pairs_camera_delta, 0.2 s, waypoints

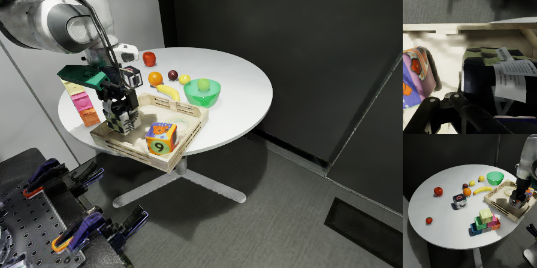R -250 -61 643, 1 77 64, -89 -29 36, 76. Camera 480, -2 -75 -67

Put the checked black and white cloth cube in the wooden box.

position x=+7 y=+10 z=+24 rotation rx=+1.7 ry=-0.8 rz=-1.1 grip=-40
